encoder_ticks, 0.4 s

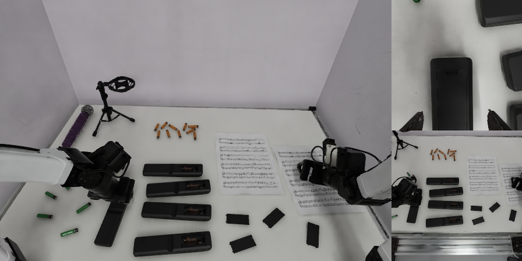R joints -2 98 24 39 -5 8, 378 -401 32, 81 5 -58, 5 99 16, 94. L joints -40 85 41 -24 -12 -31, 255 232 42, 40 -7 -92, -12 -99 2, 68. Camera -176 7 670, 76 0 -65, 1 -100 2
2020,3161,2316,2494,1991,2142,94,1591,3014,2516,1771,1916,1695,68

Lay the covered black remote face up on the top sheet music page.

2020,3161,2316,2494,1991,2142,94,1603,3012,2536,1737,1934,1697,67
